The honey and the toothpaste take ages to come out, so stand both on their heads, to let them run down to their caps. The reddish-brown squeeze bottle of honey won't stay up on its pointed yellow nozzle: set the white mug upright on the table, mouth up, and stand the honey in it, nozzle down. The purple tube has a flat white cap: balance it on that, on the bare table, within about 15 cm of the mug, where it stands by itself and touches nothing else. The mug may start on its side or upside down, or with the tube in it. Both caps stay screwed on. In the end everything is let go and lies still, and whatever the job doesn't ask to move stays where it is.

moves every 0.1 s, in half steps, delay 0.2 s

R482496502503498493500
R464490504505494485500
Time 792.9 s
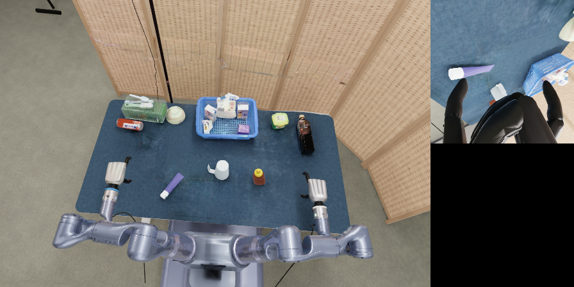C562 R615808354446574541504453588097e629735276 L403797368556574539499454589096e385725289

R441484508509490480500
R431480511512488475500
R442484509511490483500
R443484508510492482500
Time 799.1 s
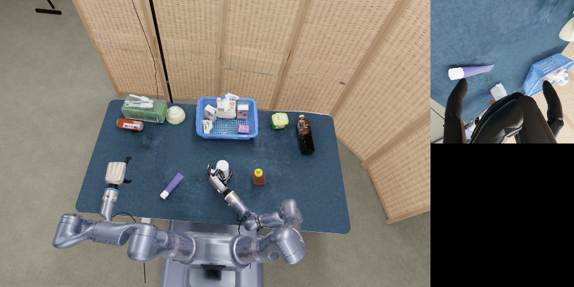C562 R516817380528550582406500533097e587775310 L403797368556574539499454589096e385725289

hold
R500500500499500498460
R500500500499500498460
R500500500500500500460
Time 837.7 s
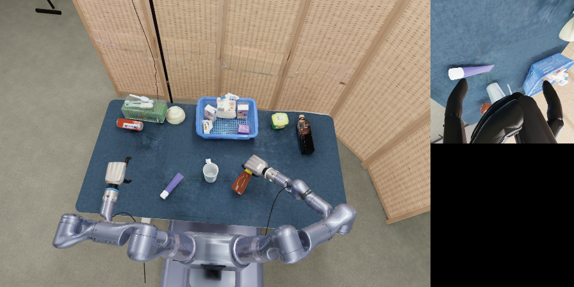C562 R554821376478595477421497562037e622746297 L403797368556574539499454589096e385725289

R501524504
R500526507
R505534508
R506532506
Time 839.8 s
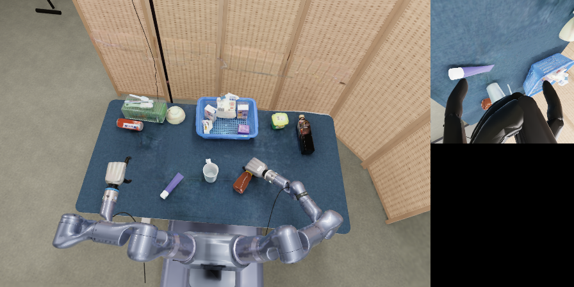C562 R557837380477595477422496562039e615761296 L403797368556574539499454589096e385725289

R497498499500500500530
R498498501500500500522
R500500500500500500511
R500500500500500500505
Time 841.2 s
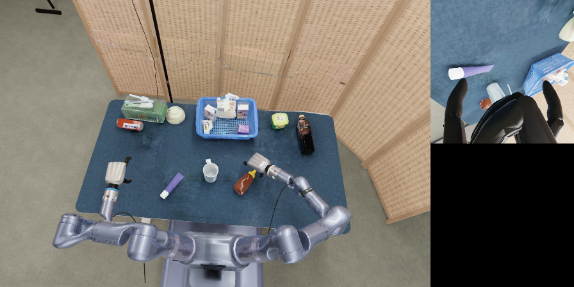C562 R558824381478595478422496562090e620751297 L403797368556574539499454589096e385725289

R472502446522498479500
R476506456515500486500
R478504466512500490500
R483502470512500490500
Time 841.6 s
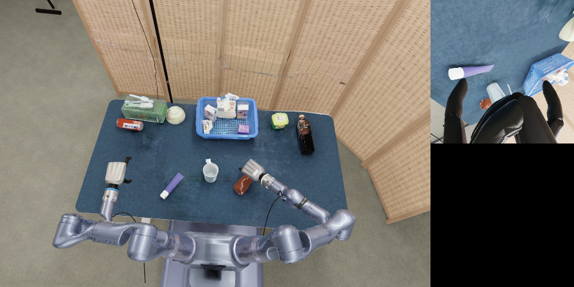C562 R552821371491599492420498559090e622749293 L403797368556574539499454589096e385725289

R479502468509498492500
R485502477509500492500e495506503
R488502482507500493500
R491500489504498495500
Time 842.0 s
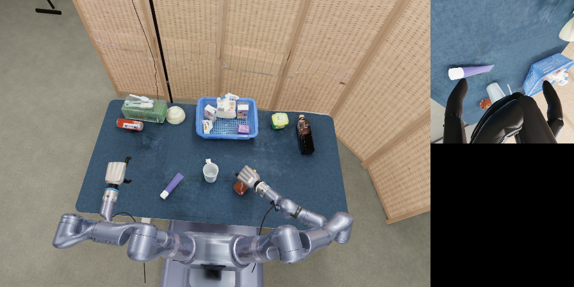C562 R548821366498600499419499559090e622751291 L403797368556574539499454589096e385725289

R492500491503500498500
R492500491505500497500
R491502487505500497500
R492502488504500495500
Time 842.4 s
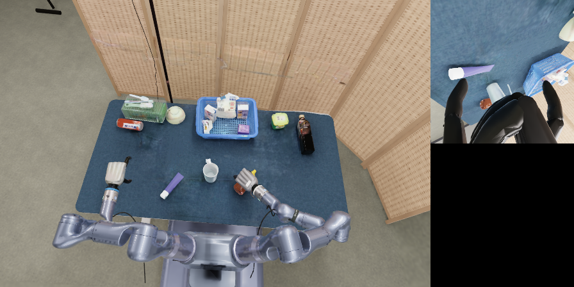C562 R546821363502600504419499558090e621752292 L403797368556574539499454589096e385725289

R492502488502500496500
R493500493
R498500497
hold
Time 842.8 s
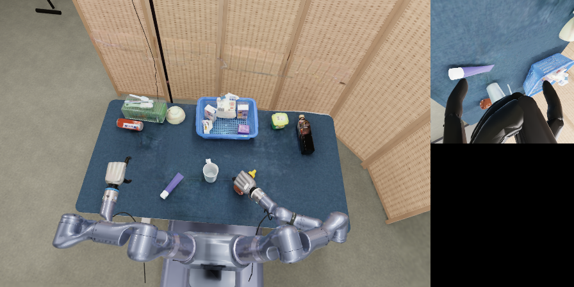C562 R545822361504600506419500558090e620755291 L403797368556574539499454589096e385725289

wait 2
R496514501502506499500
R494528502502514499500
R494536502498514501500
R497534502499510503500
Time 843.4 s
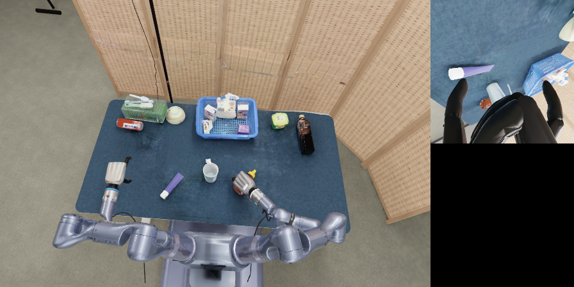C562 R544824361505600506421500562090e618758291 L403797368556574539499454589096e385725289

R499528503500506500500
R498522501500504500500
R498516501
R500512500500504500500
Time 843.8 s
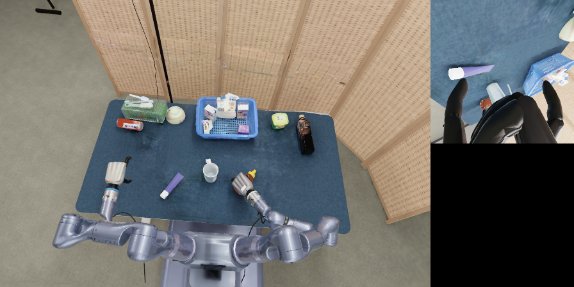C562 R544830362505600506424500566090e615764289 L403797368556574539499454589096e385725289

R500512500
R500512500
R502514499
R500514500
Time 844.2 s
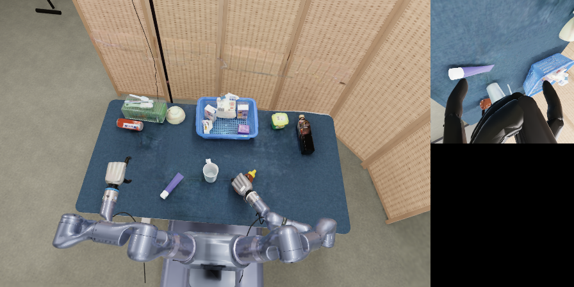C562 R544832362505600506426500567090e613766288 L403797368556574539499454589096e385725289

R500510500
hold
hold
hold
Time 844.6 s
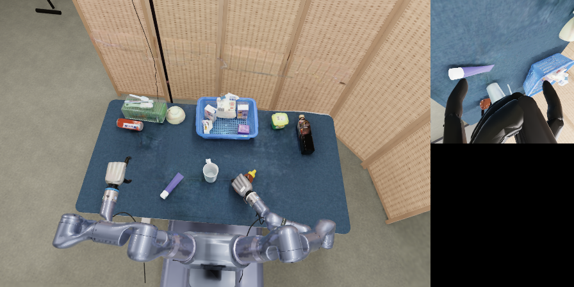C562 R544834362505600506426500567090e613767287 L403797368556574539499454589096e385725289

hold
R500500500500500500460
R500500500500500500460
R500500500500500500460
R500500500500500500460
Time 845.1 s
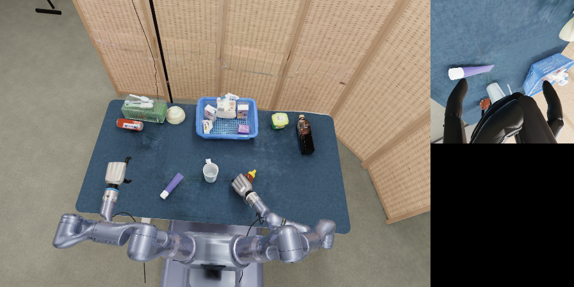C562 R544834362505600506426500567053e613767287 L403797368556574539499454589096e385725289

R500498500500500500460
R500498500500500500460
R498500501500500500460
R500484500
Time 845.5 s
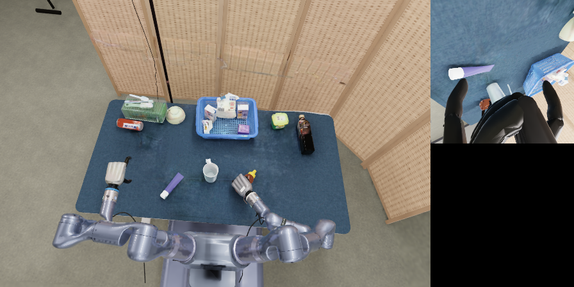C562 R544834361505600505426500567051e613767288 L403797368556574539499454589096e385725289

R500470500
R499460503
R502462503
R501474504
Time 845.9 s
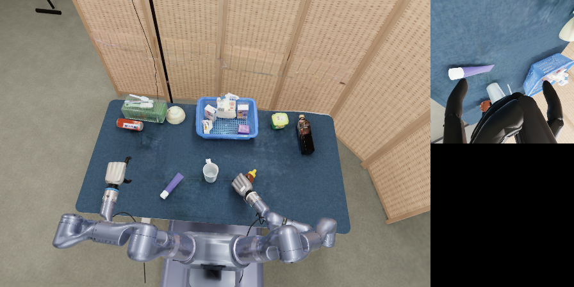C562 R544830361505600505426501567051e614765289 L403797368556574539499454589096e385725289

R502490503
hold
hold
hold
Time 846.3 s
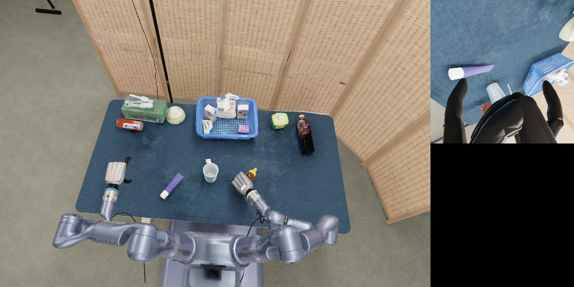C562 R544827361505600505426500567051e615762291 L403797368556574539499454589096e385725289

hold
R492478505496500505490
R484458505492500513490
R473426513483502521490
R468410514476504525490
R462394518478502529490
R465398516475502528490
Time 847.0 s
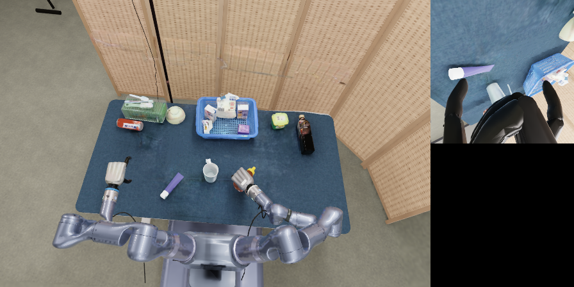C562 R540817362494600495427499568051e618753298 L403797368556574539499454589096e385725289

R465398516475502528490e501366545
R463396517477502527490
R466396517479502526490
R466396517477504527490
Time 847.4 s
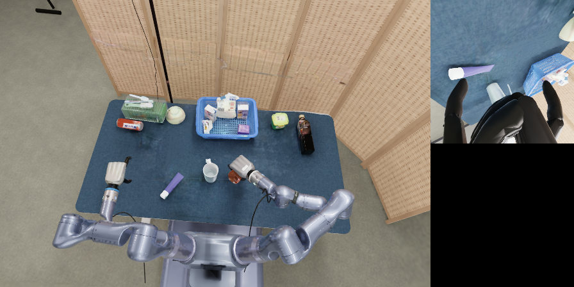C562 R532796365472593477430496571051e619730309 L403797368556574539499454589096e385725289

R463404517475502528490
R460408516476502530490
R462446515475504531490
R463482512474504529490
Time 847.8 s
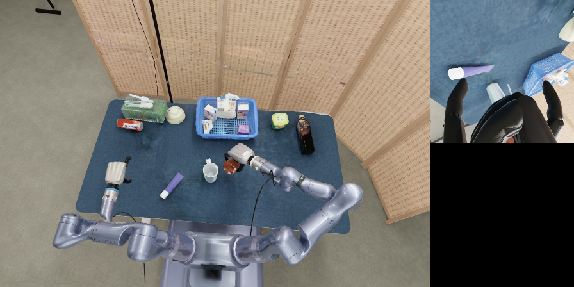C562 R525777368454580463432495573051e615709310 L403797368556574539499454589096e385725289

R464510511472504530490
R460514512475502531490
R462518511472504530490
R460516512472504530490
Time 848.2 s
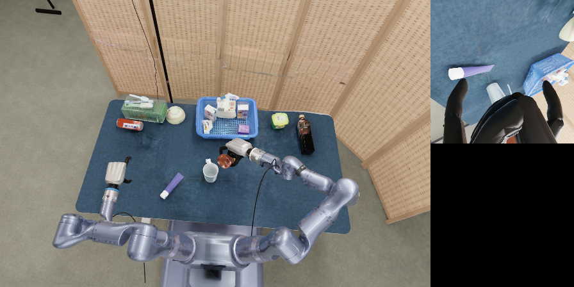C562 R518773371437561452436494576051e612707313 L403797368556574539499454589096e385725289

R459514510473502532490
R462514508476502530490
R474510505483502518490
R479506504487502516490
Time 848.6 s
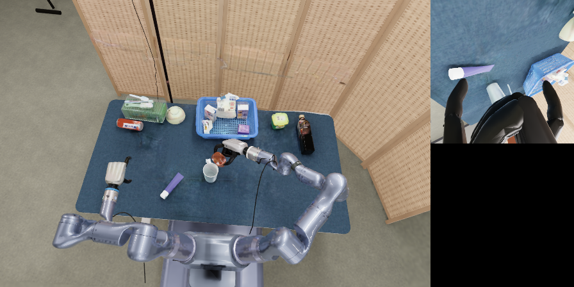C562 R511777374426537444439495579051e609716319 L403797368556574539499454589096e385725289

R480504506487502516490
R482506505487502516490
R484504505489502512490
R485502503492500510490
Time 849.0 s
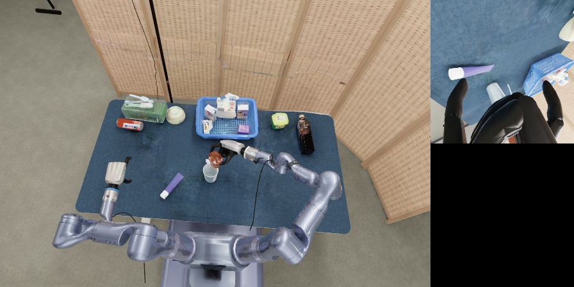C562 R507778375421523443440497580051e607721323 L403797368556574539499454589096e385725289

R487502502492500510490e494524506
R486502504490502511490e496526505
R487504506492500510490
R492500503495500508490
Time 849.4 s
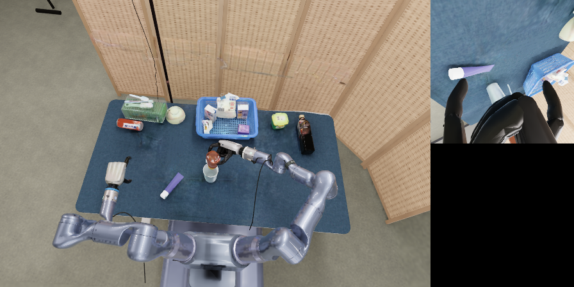C562 R504779376420514442441498581051e605725324 L403797368556574539499454589096e385725289

R494500499
R497496499
R498496501
R498496501
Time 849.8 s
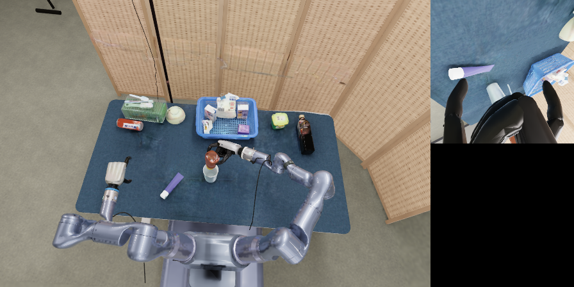C562 R503780376419510442441498581051e604728325 L403797368556574539499454589096e385725289

R498496501
hold
hold
hold
R499520498501500497490
